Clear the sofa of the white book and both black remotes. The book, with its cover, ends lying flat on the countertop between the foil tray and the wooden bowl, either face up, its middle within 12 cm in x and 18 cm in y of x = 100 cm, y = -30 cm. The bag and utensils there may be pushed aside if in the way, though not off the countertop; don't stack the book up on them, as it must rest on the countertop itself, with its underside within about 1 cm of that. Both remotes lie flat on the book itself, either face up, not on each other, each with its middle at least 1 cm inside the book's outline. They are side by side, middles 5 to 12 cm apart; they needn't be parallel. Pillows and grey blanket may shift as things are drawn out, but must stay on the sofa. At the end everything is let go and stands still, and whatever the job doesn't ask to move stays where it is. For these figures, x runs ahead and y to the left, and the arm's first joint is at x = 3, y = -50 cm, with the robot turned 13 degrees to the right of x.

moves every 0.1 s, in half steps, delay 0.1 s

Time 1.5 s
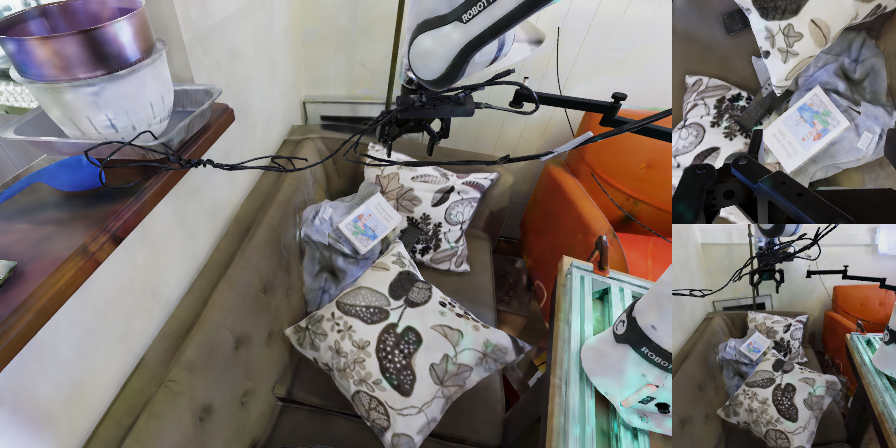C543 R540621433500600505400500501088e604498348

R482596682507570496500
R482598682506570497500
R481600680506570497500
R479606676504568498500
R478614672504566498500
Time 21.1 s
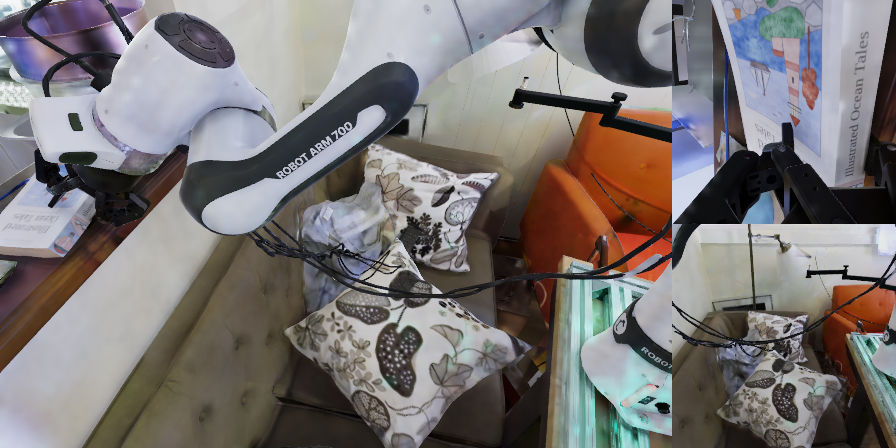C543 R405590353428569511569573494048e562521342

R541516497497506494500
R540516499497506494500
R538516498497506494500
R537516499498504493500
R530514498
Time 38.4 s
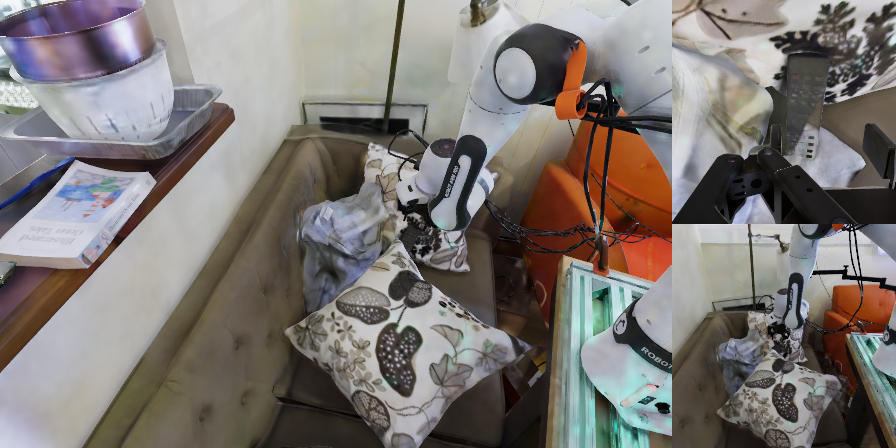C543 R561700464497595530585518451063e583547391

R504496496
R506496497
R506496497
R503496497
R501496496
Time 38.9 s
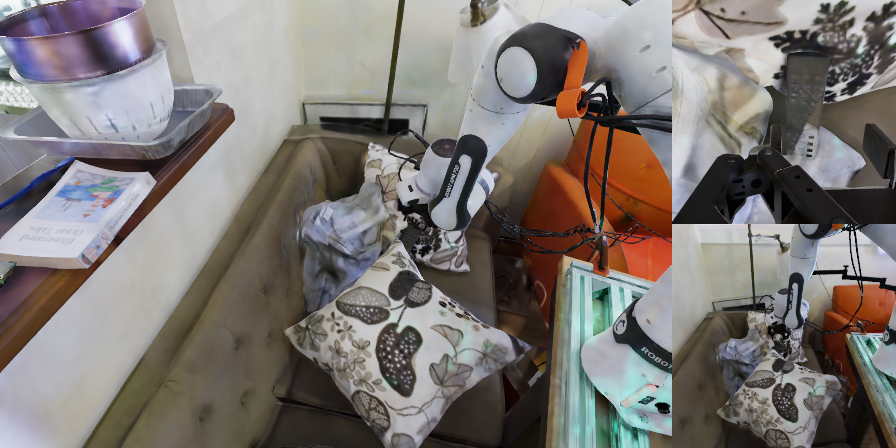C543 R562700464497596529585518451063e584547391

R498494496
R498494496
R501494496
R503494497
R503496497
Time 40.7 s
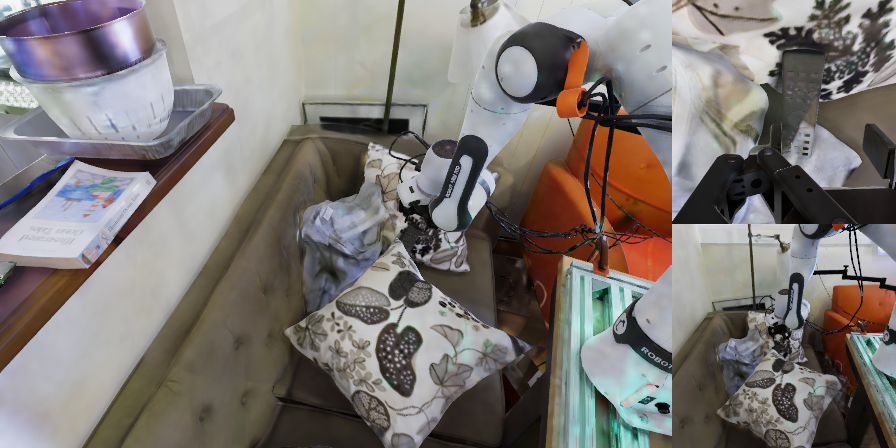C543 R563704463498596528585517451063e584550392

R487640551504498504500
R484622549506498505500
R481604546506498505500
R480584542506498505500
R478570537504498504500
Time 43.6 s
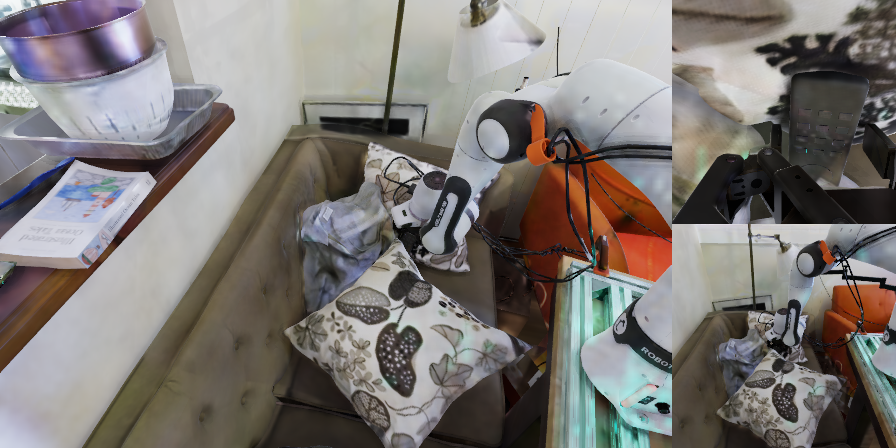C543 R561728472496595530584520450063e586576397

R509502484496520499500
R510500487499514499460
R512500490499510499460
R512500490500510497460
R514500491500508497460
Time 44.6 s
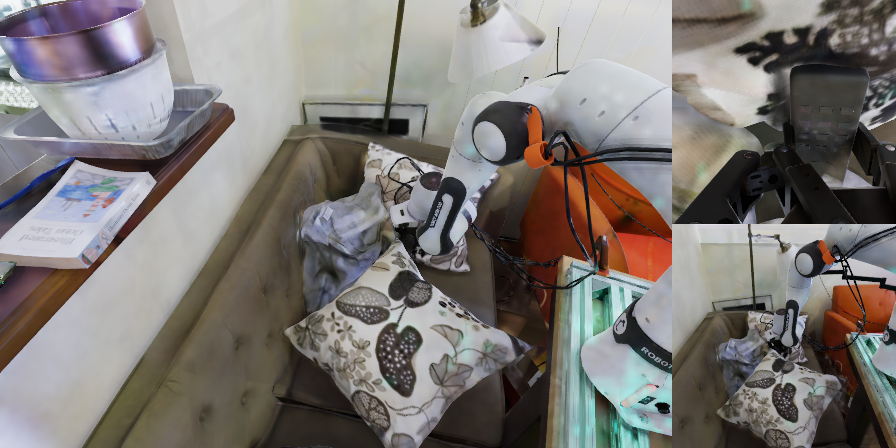C543 R562728470499596530580519443046e584575396

R506500497
hold
R503482500
R501464501
R506422511
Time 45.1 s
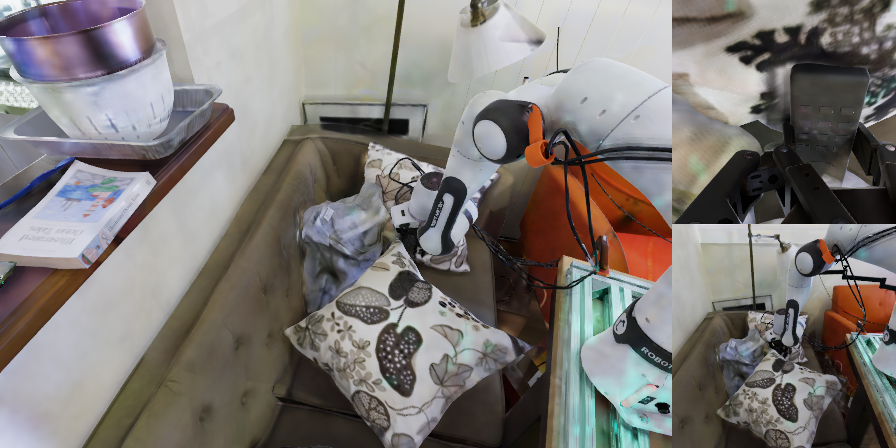C543 R563727469499596529579518442046e584570396

R509384520
R518346536
R528322546
R527306539
R518302528497498503490
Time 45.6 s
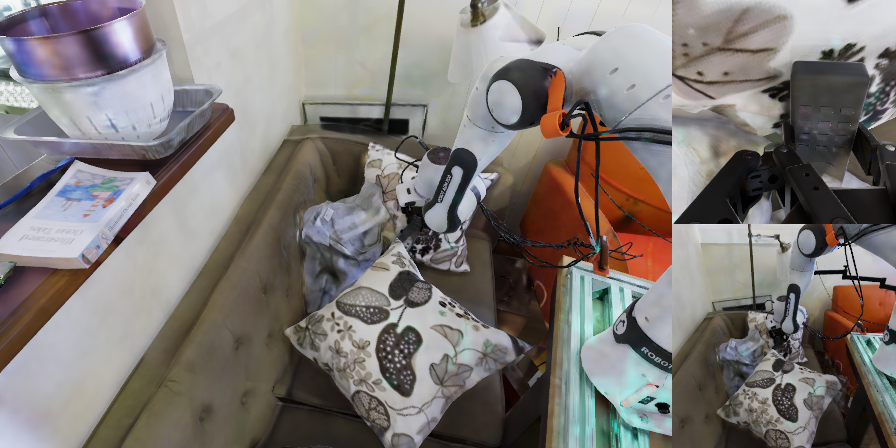C543 R567705476500595530579518441046e588555395

R487306490496502507490
R459314459495506509490
R429332424495508511490
R411348402493514513490
R401364390495518514490
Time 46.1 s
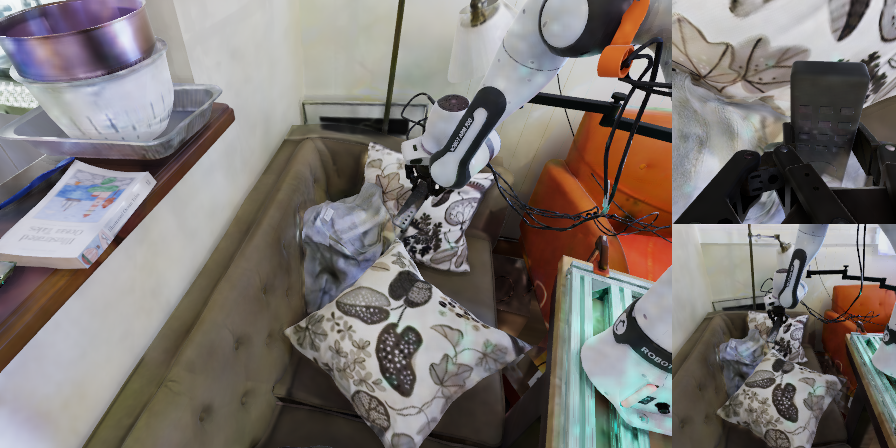C543 R560672469497596527574521436046e594527384

R395374384495520514490
R394378386495522514490
R394378388495522514490
R394378394496524516490
R394376397498524517490
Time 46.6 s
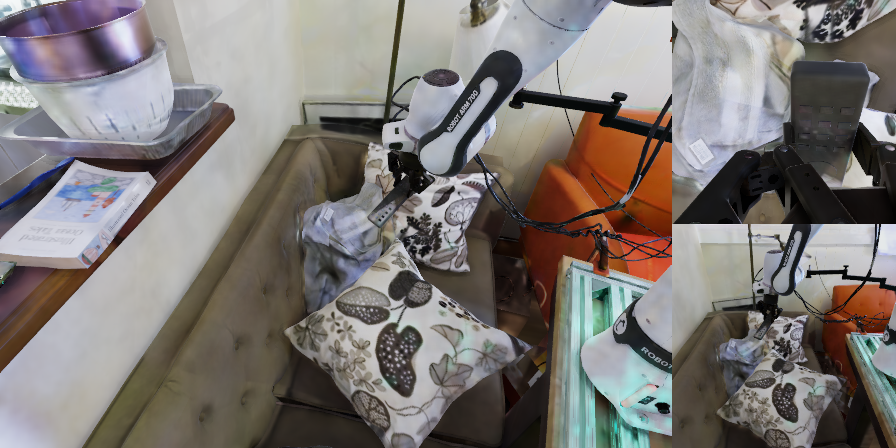C543 R540653446493597524564523427046e594510367

R394376400498524517490
R392376398498524517490
R391374400498524517490
R390374401498524517490
R388374403498522517490
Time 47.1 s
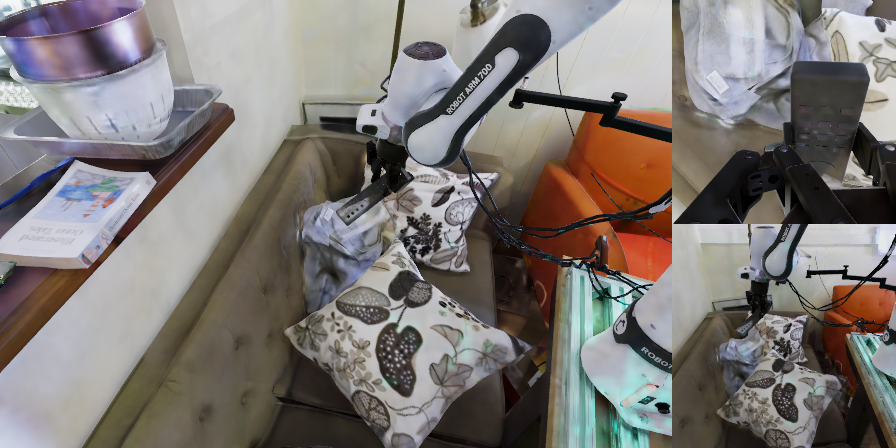C543 R524636427488597522552525419046e597501352

R387374404498522517490
R386374403498524517490
R384374404498524517490
R381372404498524517490
R376370407498524517490
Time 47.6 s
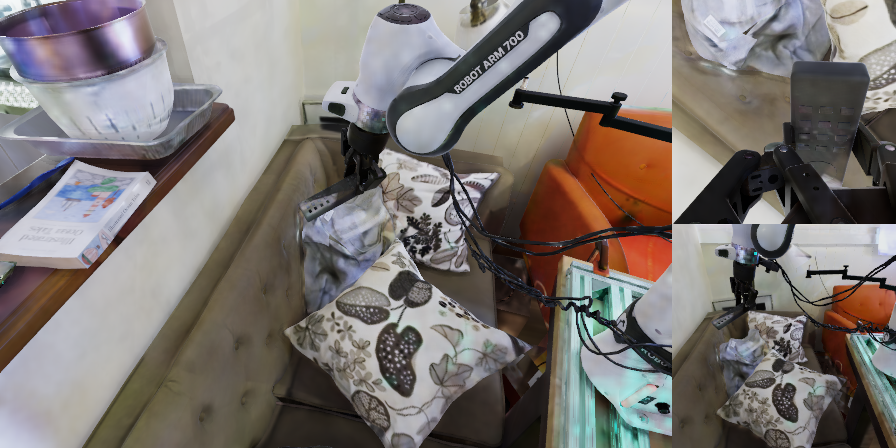C543 R506617405484596521539526412046e602495340

R372370409496524518490
R367370410496524518490
R365372410496524518490
R363372409495522517490
R357374409495522517490
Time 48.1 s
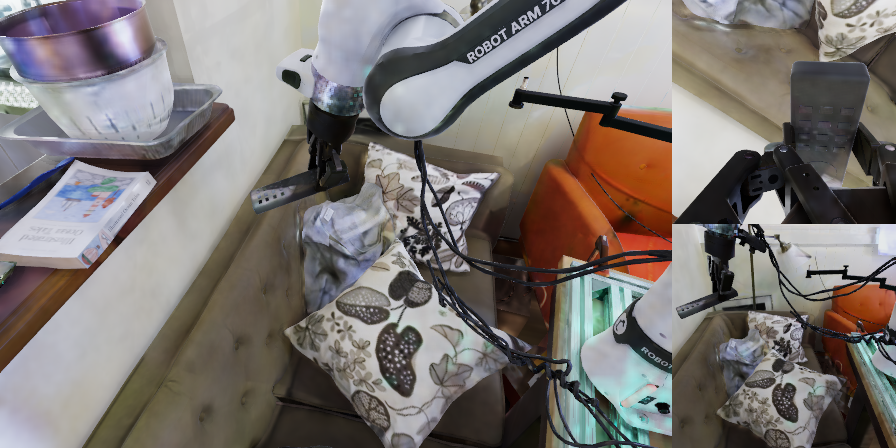C543 R486596382478595521523526406046e605494332

R352374412493524519490
R341380418493524519490
R330390427491524519490
R309408446489524517490
R291424462488526519490
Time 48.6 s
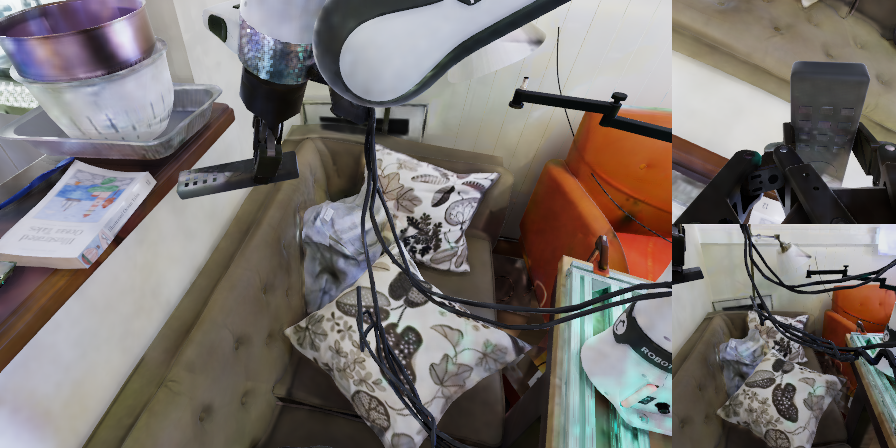C543 R467579364472594519509523403046e599496331

R278450491486524517490
R271472512484524517490
R286488529483520515490
R303496537485518513490
R337494536489514512490
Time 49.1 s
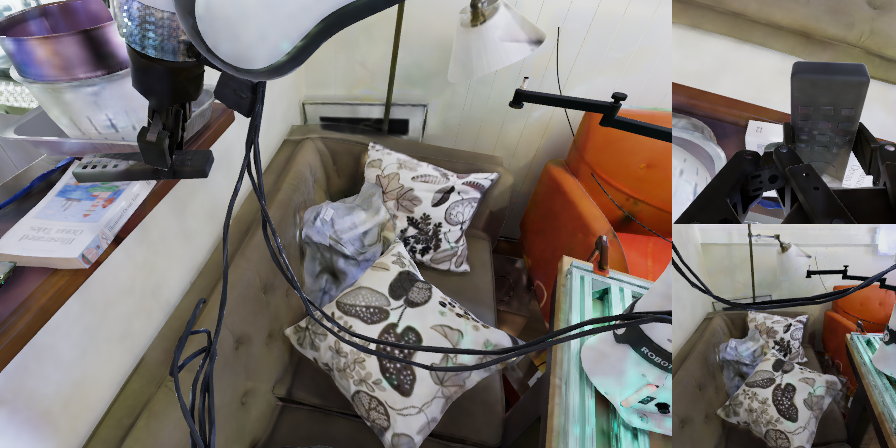C543 R435575360467594513495512401046e578506337

R365488532492512512490
R403482527495510509490
R431478523499508507490
R450476521500506506490
R461478521502506507490
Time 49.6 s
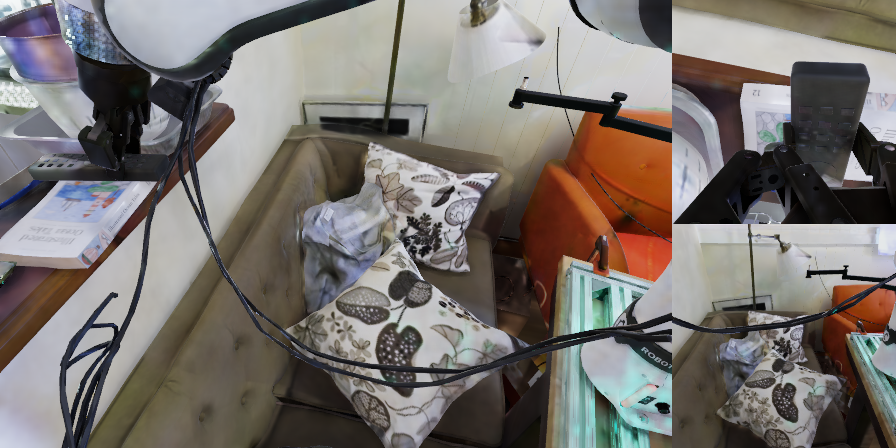C543 R425576361466594510493508401046e567516340

R467480521503504506490
R469482521503504506490
R469480521503504506490
R471472519503504508490
R476466516503502508490
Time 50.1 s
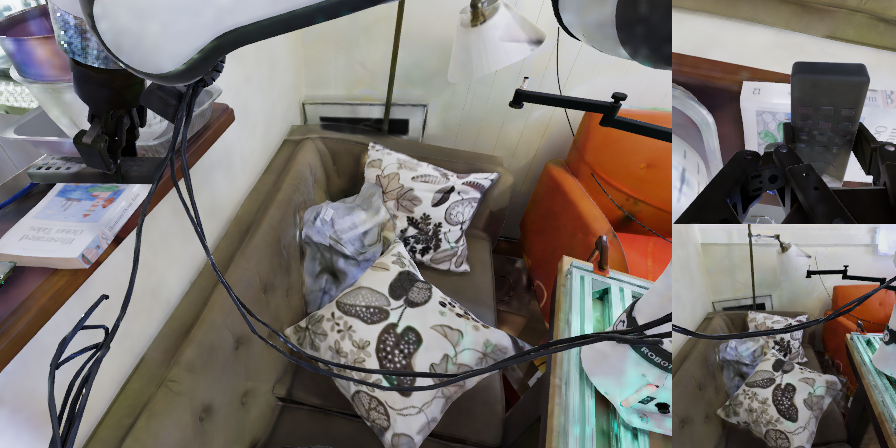C543 R423578363467594511491508401046e564518341

R485462510502502507490
R492470506
R499482501
R501496499
R504504498
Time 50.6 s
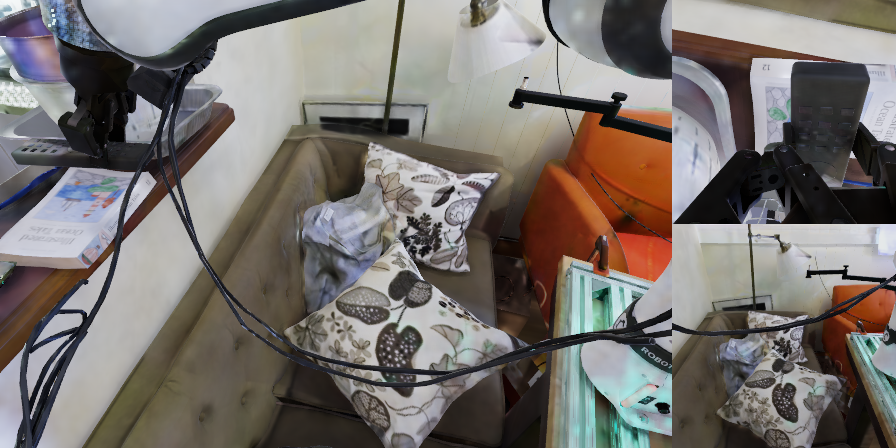C543 R420573364464592512490509401046e563520341

R504506498
R506506500
R506504500
R506502500
R504502498
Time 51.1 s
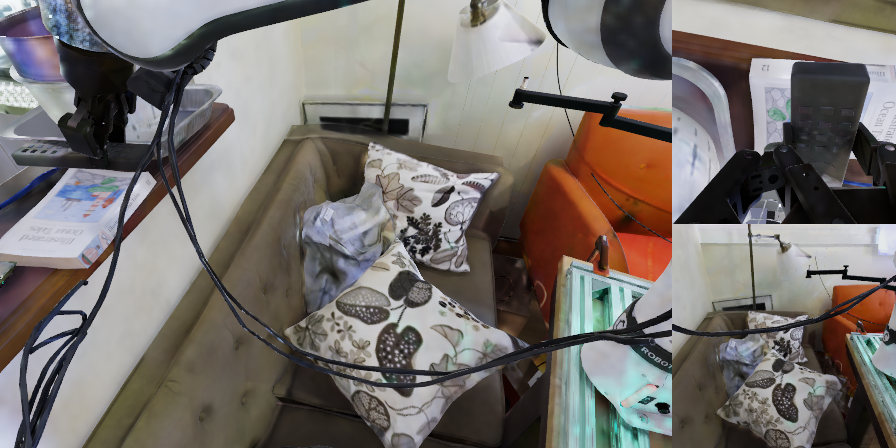C543 R420574364464592512490509401046e563520341

R504502498
R504502498
R504500498
hold
R503498500
R503496500
R503496500
R494514503
R487534505
R478556509
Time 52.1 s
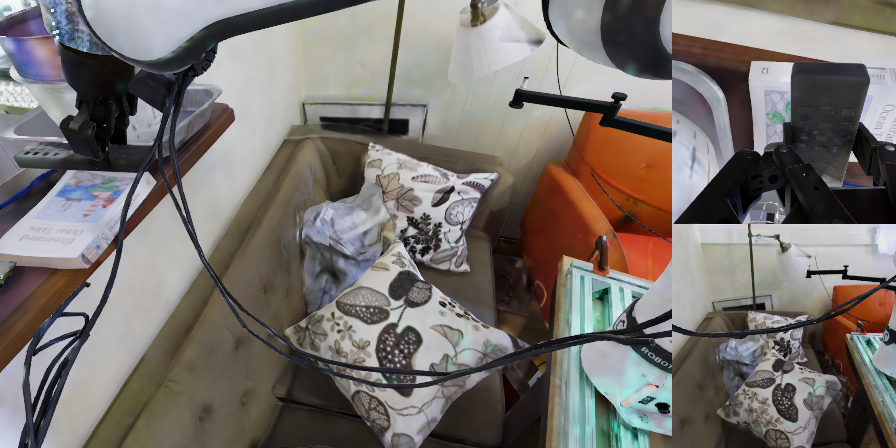C543 R421575364465593512490509401046e563521341

R465572511
R462572511
R465564508
R470550505
R475540504
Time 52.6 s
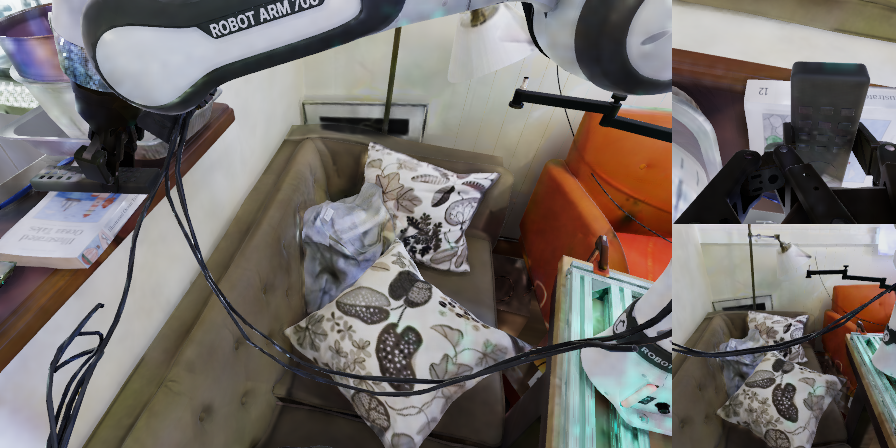C543 R418587365466593511490508401046e560524342

R480524503
R483514503
R484506502
R487506502
R487506502
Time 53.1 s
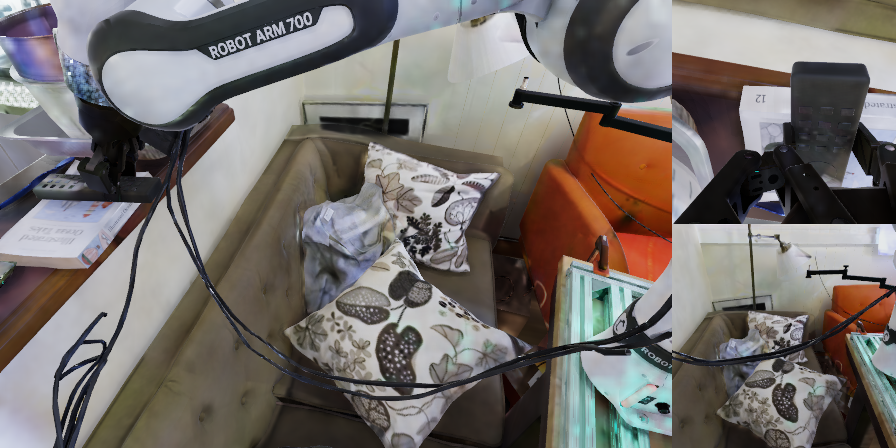C543 R418589365465593511490508401046e559525342

R487506502
R487506502500500503516
R490504502500500503516
R493504502501500501516
R496504502500500500510
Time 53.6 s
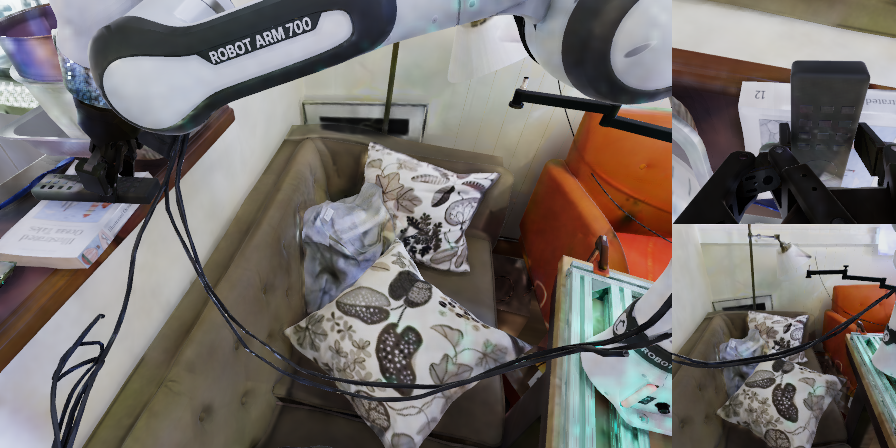C543 R416589366464592512490509401060e559525342

R497502500
hold
hold
R497498500
hold
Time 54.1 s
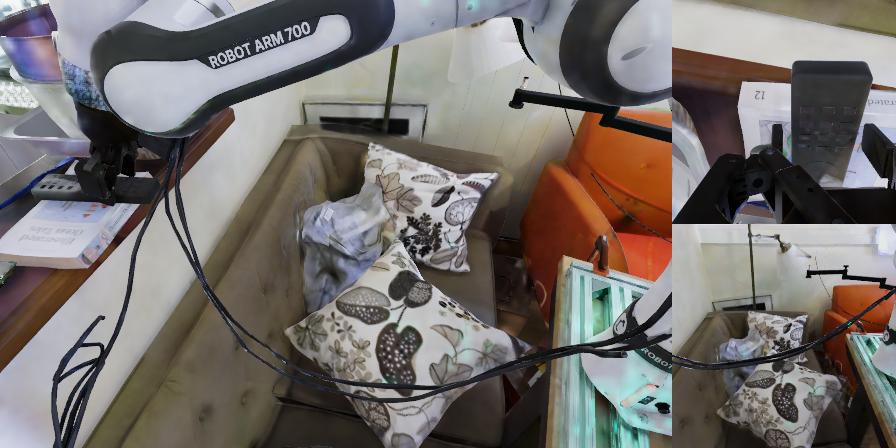C543 R416590366464592512490509401062e559526342

hold
hold
hold
hold
hold
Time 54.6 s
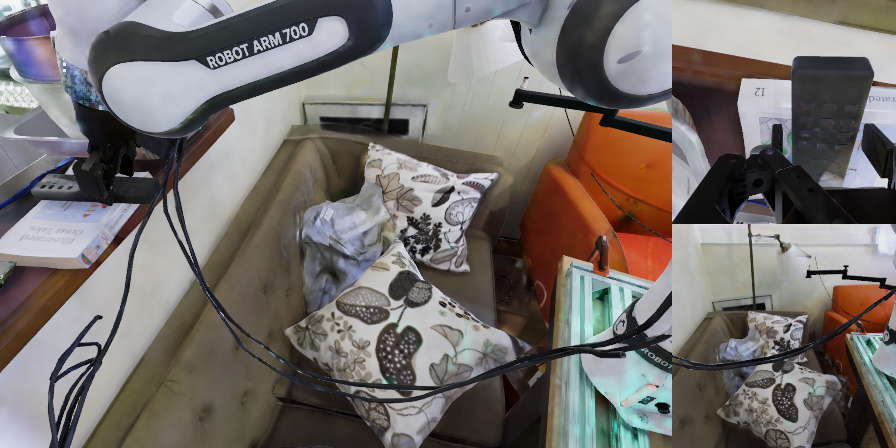C543 R416590366463592512490509401062e559526342

hold
hold
hold
hold
R507480498
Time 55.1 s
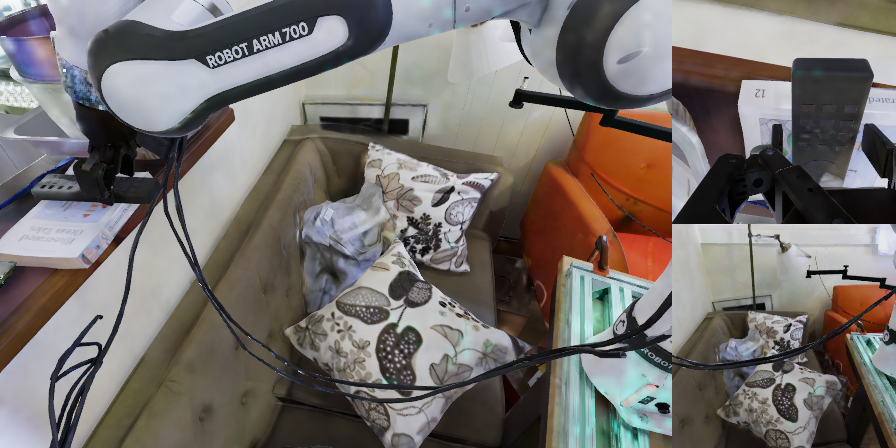C543 R416589366464592512490509401062e559525342

R511462497
R528430491
R545404485
R588406474
R629422462
R674458461
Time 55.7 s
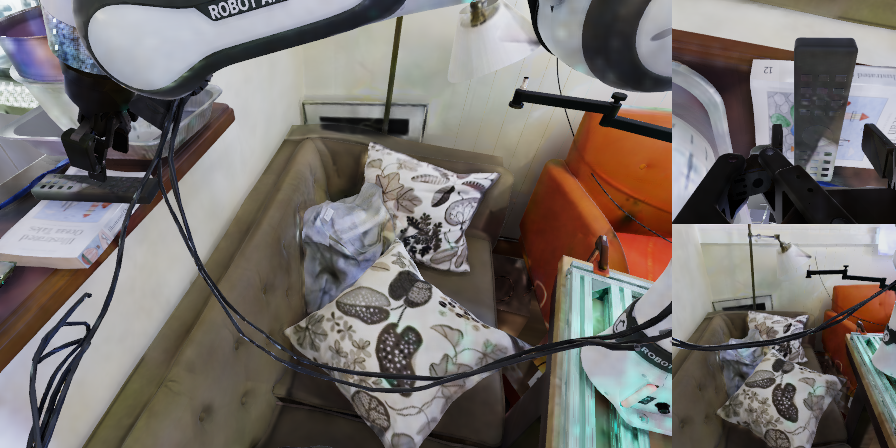C543 R422574364463592513490510401062e568516340

R706486466497496497500
R711532501497494494511
R710576534497488492511
R679616570497486492509
R647634595498482493500
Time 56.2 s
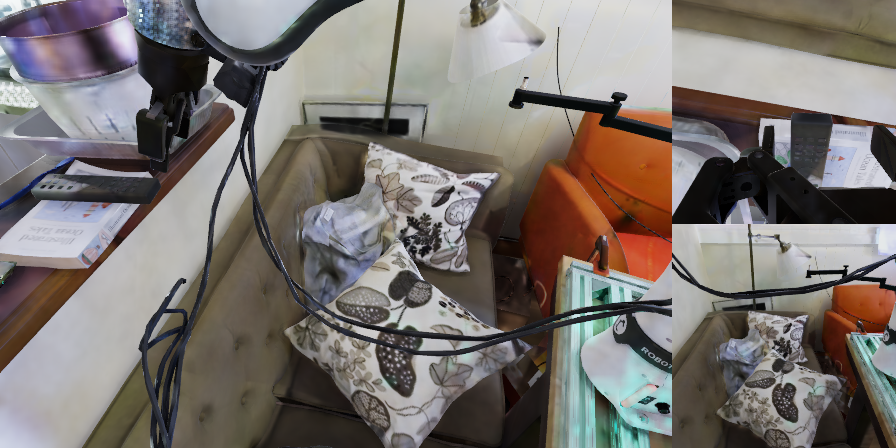C543 R448577366466594510493508401073e584502338

R616640607497482494500
R596638611497482494500
R585632608497480497500
R576630605496480499500
R579630603496480499500
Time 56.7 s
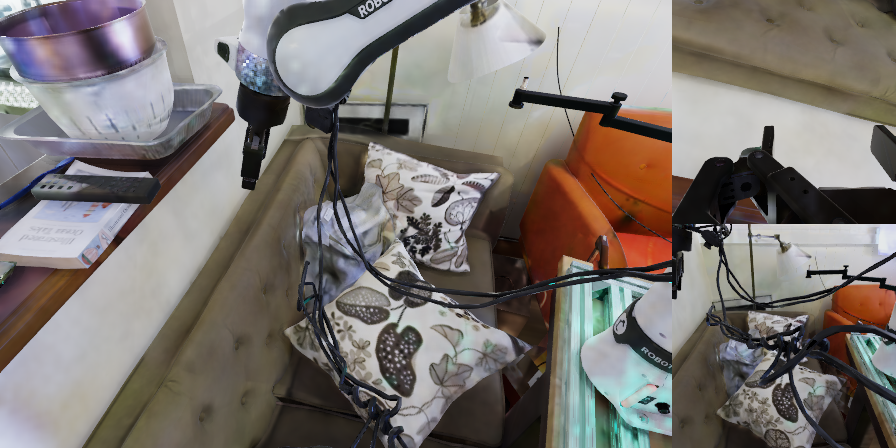C543 R466602389472596505503506400073e588502344

R582630600497482500500
R589628595496482502500
R596626591497484503500
R603624586496484504500
R610622582496484504500
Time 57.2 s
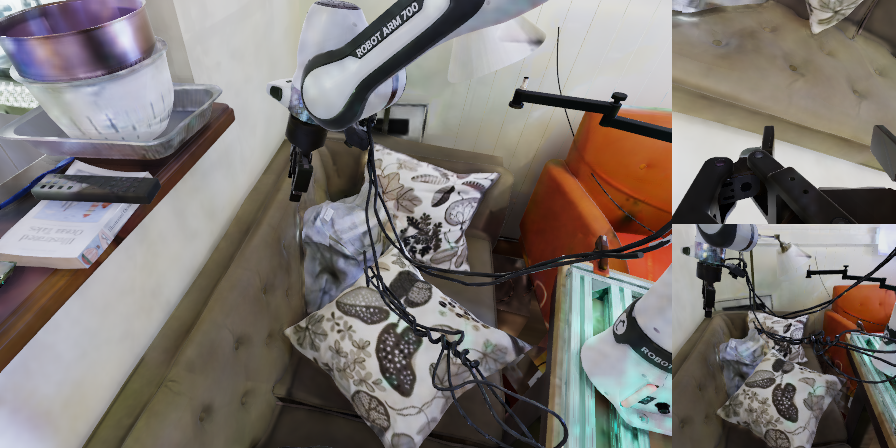C543 R482626409474597499513502401073e586507355

R615620573497484506500
R618620567497486506500
R620618559497486509500
R625618552497486509500
R629614545499488510500
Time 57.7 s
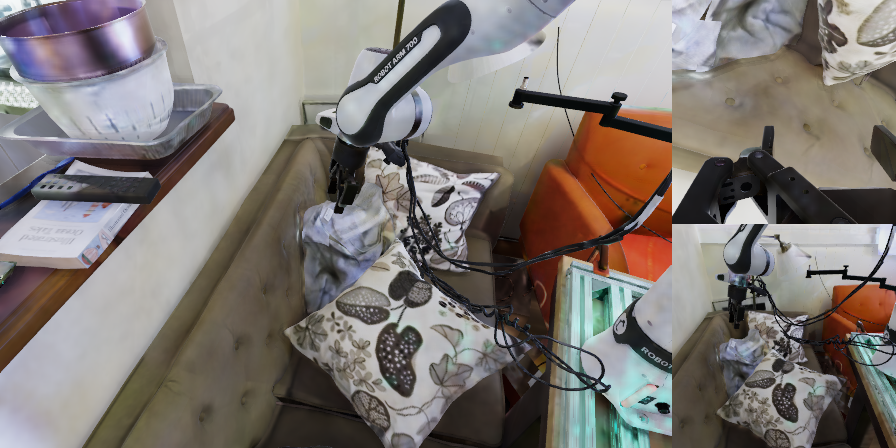C543 R503649424474596493522499402073e589514369

R633612537500488508500
R622598525502490510500
R611586514502490510500
R593568503502492510500
R582556498503494508500
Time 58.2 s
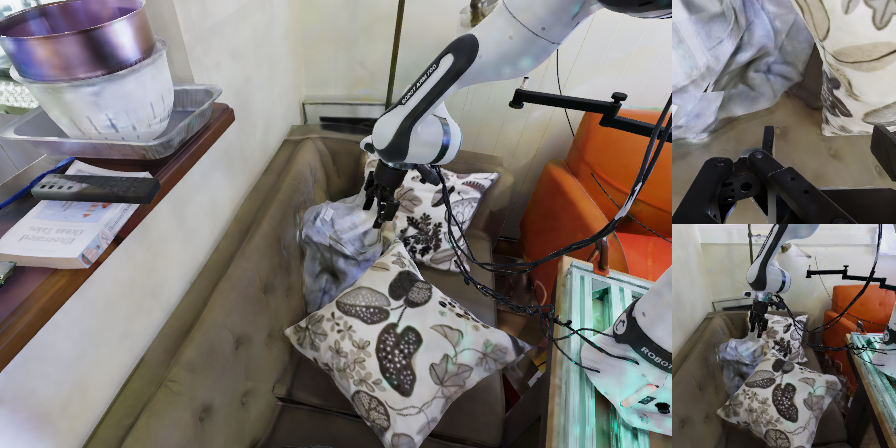C543 R526669431472595489528497404073e597521382

R590560495503494508500
R606570493505492510500
R628584484503492511500
R645594478503490511500
R643592468505490513500
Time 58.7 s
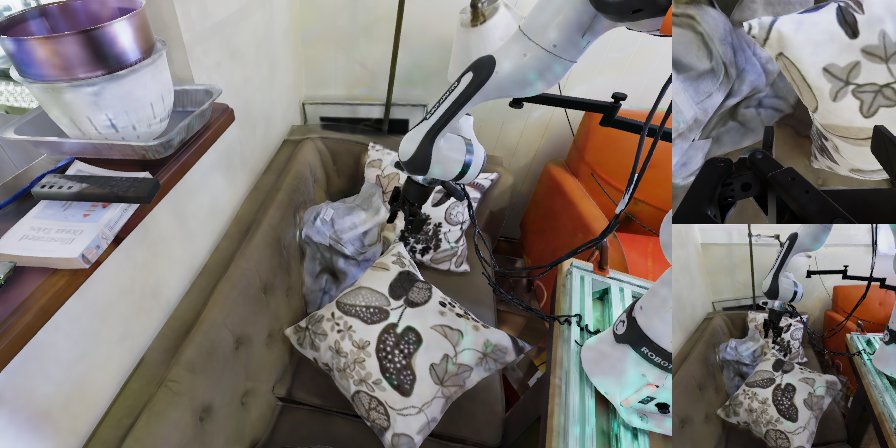C543 R549686431468594487533498406073e610530392

R633586461506490511500
R606568455506492511500
R584552455507492510500
R576546451507490510500
R578546450510490510500
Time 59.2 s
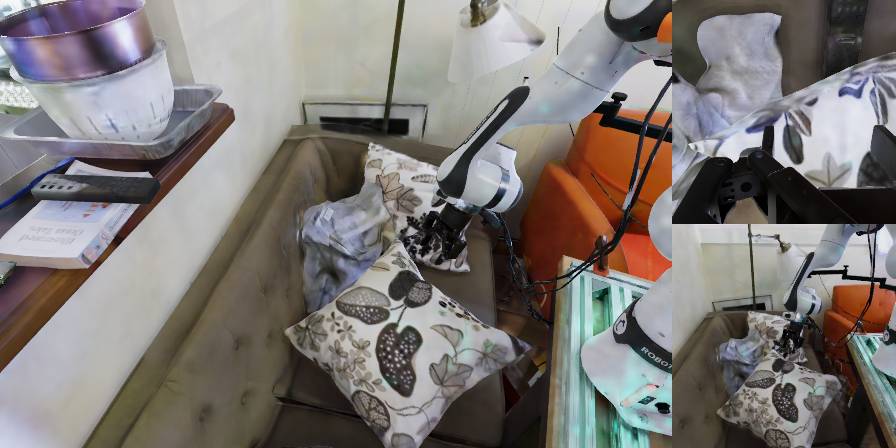C543 R568700426465592486536500407073e627541399

R589566447510490510500
R597584444509490511500
R581596455507494510500
R561604470507496507500
R532586489507496504500
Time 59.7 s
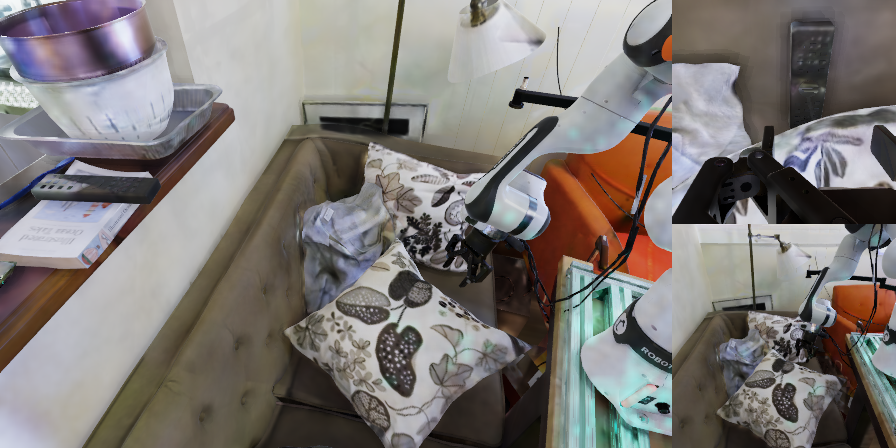C543 R587718417461591486539502408073e642555402

R511570503509496503500
R497538509509496503500
R493514510509498503500
R496500510507498501500
R499492507507498501500
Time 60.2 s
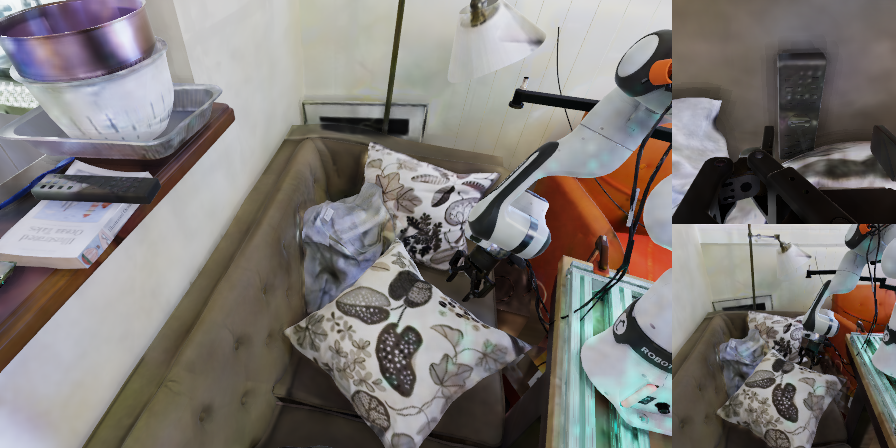C543 R587726417460591486539503408073e646564403

R499488504507496501500
R497488503507496501500
R497488500506498500500
R498490496
R498490493
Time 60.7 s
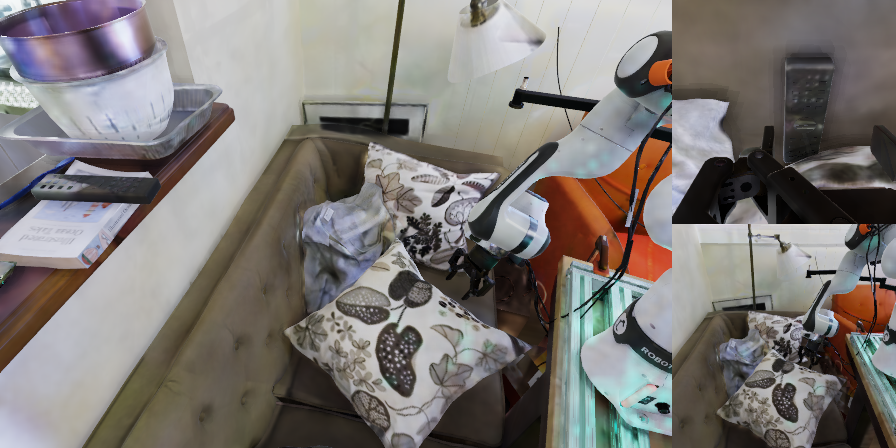C543 R587726418461591488540506409073e646565403

R498490493
R500492494
R501492499
R504494501
R504494501
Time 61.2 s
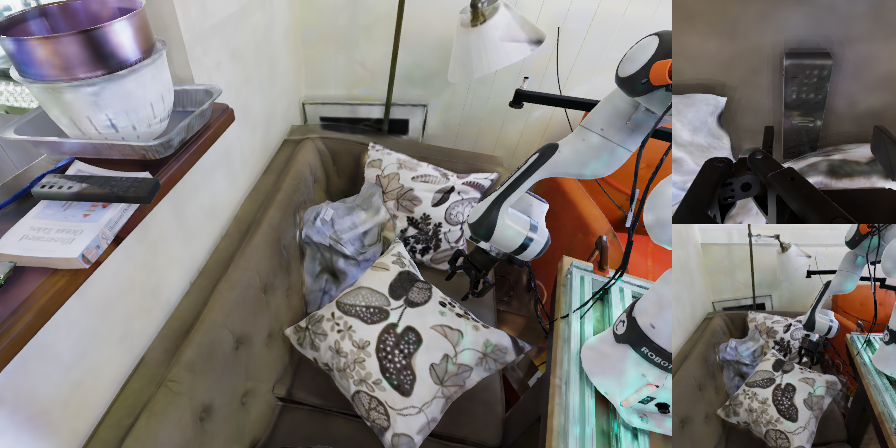C543 R587725417460591489540506409073e646564403

R504496501
R500496500
hold
hold
hold
